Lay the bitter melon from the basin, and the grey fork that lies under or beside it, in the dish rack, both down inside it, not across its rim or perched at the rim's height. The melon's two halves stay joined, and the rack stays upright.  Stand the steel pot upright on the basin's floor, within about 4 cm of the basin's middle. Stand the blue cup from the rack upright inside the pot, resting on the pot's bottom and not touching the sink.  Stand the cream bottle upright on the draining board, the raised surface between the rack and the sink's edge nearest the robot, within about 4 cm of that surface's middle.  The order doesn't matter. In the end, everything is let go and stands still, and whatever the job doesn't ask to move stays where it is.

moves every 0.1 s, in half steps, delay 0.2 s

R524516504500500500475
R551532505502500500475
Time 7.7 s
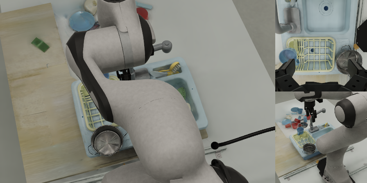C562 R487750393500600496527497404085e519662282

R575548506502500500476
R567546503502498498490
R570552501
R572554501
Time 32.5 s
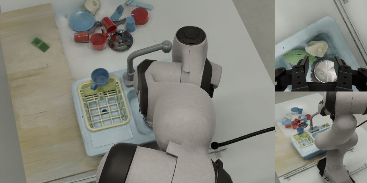C562 R536781389508600497475499403042e510658290

hold
hold
hold
hold
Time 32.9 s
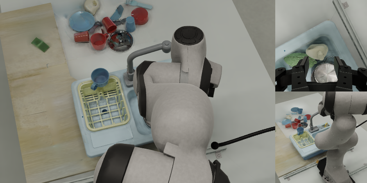C562 R537781389510600497474500403042e510658290

hold
R500516500
R500526500
R500534502
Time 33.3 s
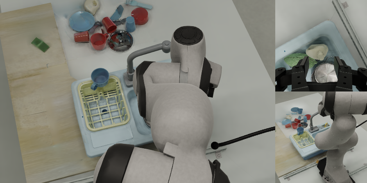C562 R537781389510599497474500403042e510658290

R501538506
R503538508
R505538510
R507538511
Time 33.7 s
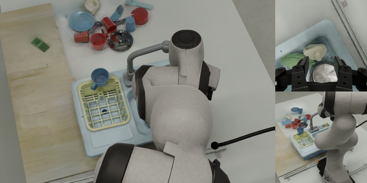C562 R536784388510599497474500403042e510658291

R507536511
R507536511
R507530511
R507524511
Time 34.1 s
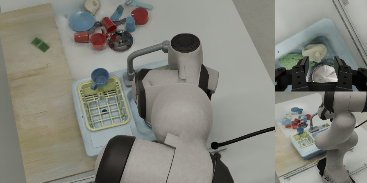C562 R536787388510599497474500403042e510657294

R507518509
R507514511
R507514511
R507512509
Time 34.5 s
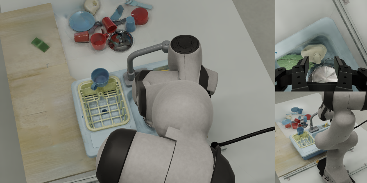C562 R536788388510599497474500403042e511657297

R507510507
R507506505
R505500506
R505496506
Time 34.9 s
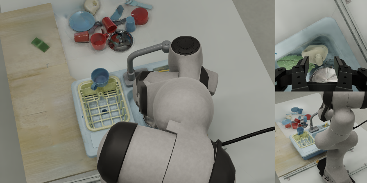C562 R536790388509600497474500403042e511656299

R502494504
R500494502
R498496498
R498498496
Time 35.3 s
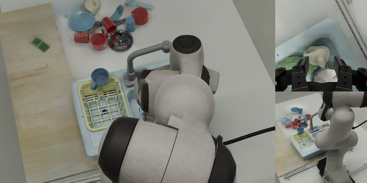C562 R537790389510600497474500404042e511656300

R498498496
R498498496
R498498496
R498498496
R498498496
R498498496
R498498498
R498498498
R498498498
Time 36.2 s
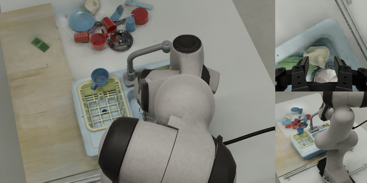C562 R537790389510599497474499404042e511656300

R498498500502498502460
R498498500502498502460
R498498500502498502460
R496498500502498500473
R496498498502500500486
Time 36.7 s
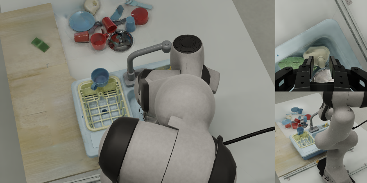C562 R537790389509600497474500403013e511656300

R496500498500500500488
R498502496500500500488
R498502496500500500488
hold
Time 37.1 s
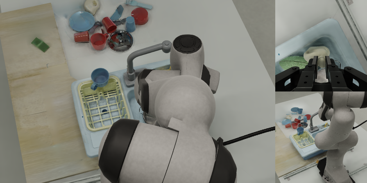C562 R537790389509600497475500403013e511656299

hold
hold
hold
R500458502500506500490
